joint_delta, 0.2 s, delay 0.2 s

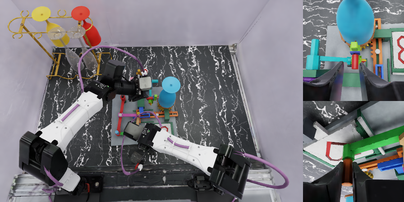R joints 61 106 76 -59 5 -87, 206 -31 70, 9 -4 -100, 51 86 1, 15. L joints -27 105 83 -23 46 43, 371 0 182, 11 -86 -49, -99 -7 -11, 26. Camera 73 -3 839, 37 -2 -93, -2 -100 1

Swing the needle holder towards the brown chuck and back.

R505473463506510507485 L500500500500500500499
